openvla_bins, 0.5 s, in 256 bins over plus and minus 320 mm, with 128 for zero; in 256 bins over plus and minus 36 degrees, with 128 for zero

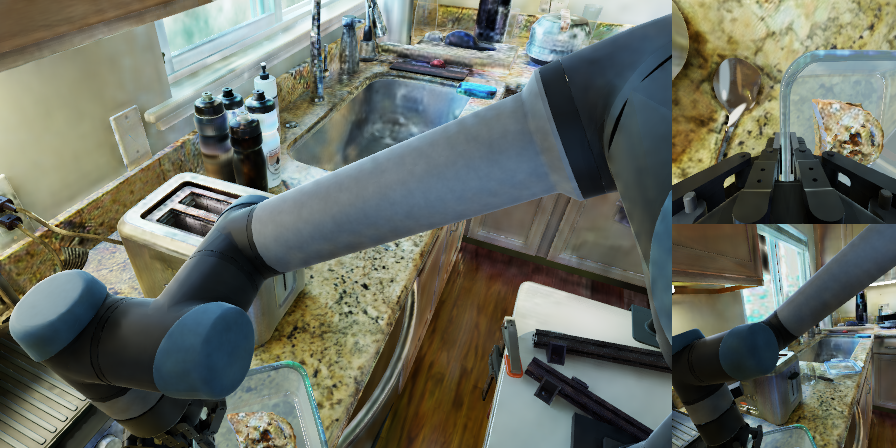R -174 279 569, 22 72 66, 93 -36 8, 6. Camera 628, 0 -78 -63

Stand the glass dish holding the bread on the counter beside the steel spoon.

128 128 128 128 128 128 109
